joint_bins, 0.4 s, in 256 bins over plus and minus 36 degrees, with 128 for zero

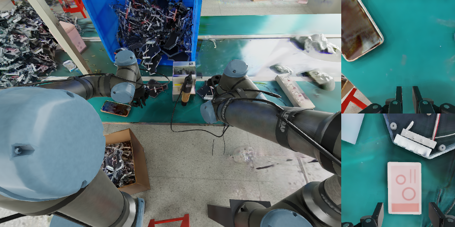R joints -63 -105 -121 -40 90 7, 507 -198 37, 8 3 -100, 34 -94 0, 65. L joints -87 -105 -115 -51 90 -46, 511 198 57, 0 0 -100, 76 -65 0, 17. Camera 71 -4 738, 49 6 -87, 5 -100 -4

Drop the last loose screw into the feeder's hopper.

128 130 129 124 128 128 52 128 128 128 128 128 128 52
